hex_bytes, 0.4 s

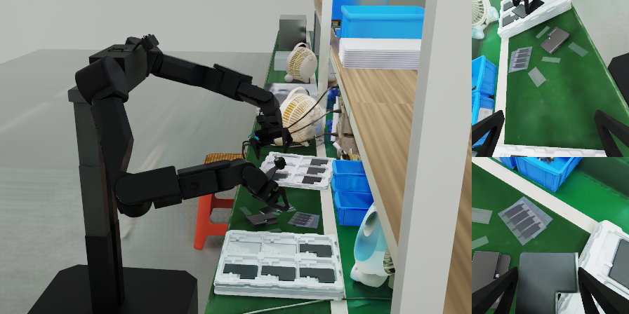R 132 701 1513, 65 72 22, 43 -11 -90, 65. L 125 663 1853, -1 61 -79, -91 33 27, 99. Camera 805, 0 34 94, 100 0 0

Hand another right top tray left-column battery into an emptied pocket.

90E56786B91488662E7B78037FB7FE800800800000
